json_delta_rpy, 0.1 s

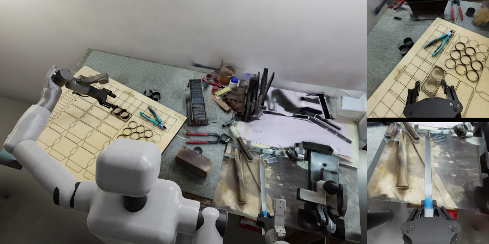R 140 -455 34, 70 7 -71, 9 -100 0, 19. L 517 301 112, 20 -67 -71, -96 -29 0, 55. Camera -220 -187 1194, 53 10 -84, 20 -98 0

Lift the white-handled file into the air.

{"right": {"position": {"x": 5.0, "y": 3.9, "z": 0.3}, "rotation": {"roll": 0.5, "pitch": -0.7, "yaw": 0.9}, "grip": 0.00}}
